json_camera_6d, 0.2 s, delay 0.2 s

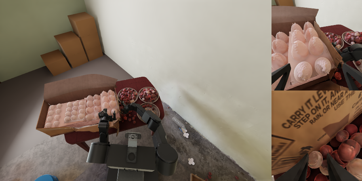R -156 244 1292, -71 45 54, 37 -40 83, 35. L -244 193 1023, 4 -50 87, 100 4 -3, 99. Camera 1204, 1 -63 -78
{"right": {"position": [-0.156, 0.244, 1.292], "rotation": [-0.593, -0.796, -0.120, 0.374, -0.404, 0.834], "gripper": 0.035}, "left": {"position": [-0.244, 0.193, 1.023], "rotation": [0.022, -0.866, -0.499, 0.999, 0.040, -0.026], "gripper": 0.099}}

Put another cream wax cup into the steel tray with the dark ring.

{"right": {"position": [-0.154, 0.257, 1.293], "rotation": [-0.594, -0.795, -0.121, 0.371, -0.405, 0.835], "gripper": 0.035}, "left": {"position": [-0.244, 0.193, 1.023], "rotation": [0.022, -0.866, -0.499, 0.999, 0.040, -0.026], "gripper": 0.099}}
